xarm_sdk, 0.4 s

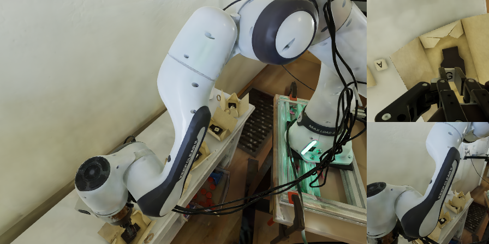R 526 441 65, 3 0 -100, -81 58 -2, 17. Camera 298 571 764, 19 -64 -75, -96 -29 0
arm.set_servo_cartesian([526.4, 441.1, 64.5, -178.6, 1.1, -125.6])
arm.set_gripper_position(165)

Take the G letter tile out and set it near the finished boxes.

arm.set_servo_cartesian([530.1, 370.7, 106.5, -180.2, 0.0, -137.0])
arm.set_gripper_position(3)
